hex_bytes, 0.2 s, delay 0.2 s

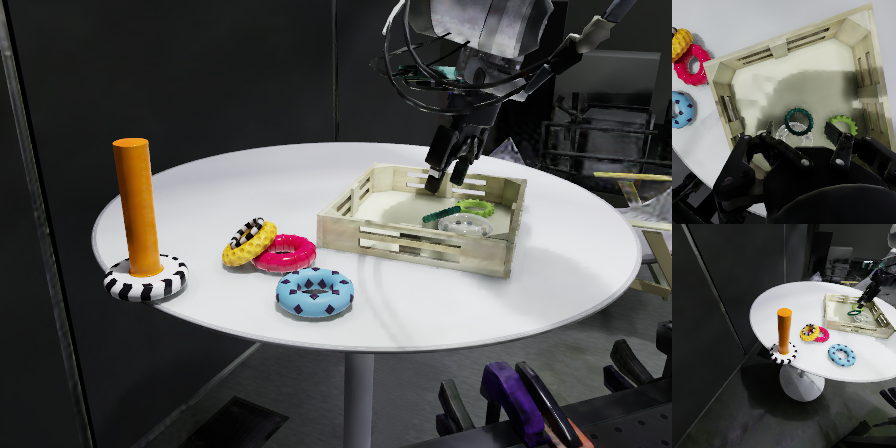R 174 299 889, -25 97 3, 58 13 81, 88. Camera 366, 0 38 93, 100 -1 0

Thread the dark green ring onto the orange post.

7F481185F800800800176
